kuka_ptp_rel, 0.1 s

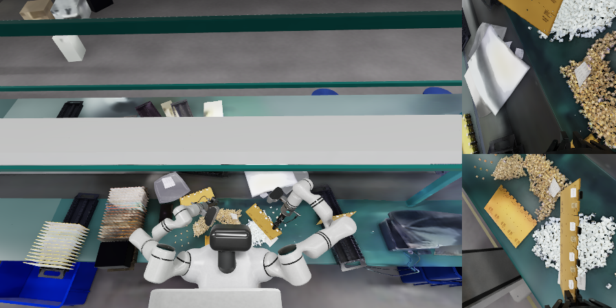R joints 34 66 -107 -95 -80 -102 167, 212 -232 155, -28 28 -92, 71 -58 -39, 6. L joints -23 -96 116 120 144 73 -115, 356 84 113, 47 -39 -79, -68 40 -61, 13. Camera -126 -41 1346, 55 3 -83, 2 -100 -3

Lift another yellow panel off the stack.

R: PTP_REL {A1 -1.50, A2 -2.38, A3 0.66, A4 0.94, A5 -1.06, A6 -1.16, A7 -6.85}
R: GRIP(0.0)
L: PTP_REL {A1 -1.32, A2 -0.71, A3 -1.66, A4 -2.60, A5 0.64, A6 2.91, A7 -3.53}
L: GRIP(12.4)
